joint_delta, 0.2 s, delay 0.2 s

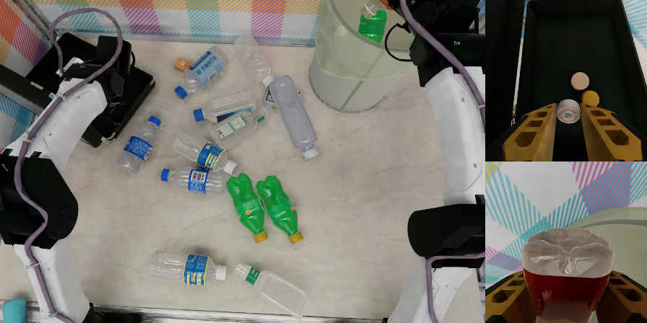R joints 2 134 137 -22 -1 32, 677 -278 302, 95 4 -32, -13 -85 -51, 55. L joints -4 134 110 -48 -34 -61, 525 366 55, 29 54 -79, 89 -46 1, 30. Camera 157 -6 753, 30 1 -95, 5 -100 0

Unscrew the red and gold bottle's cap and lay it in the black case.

R500500500500500500494 L502534524501478494494
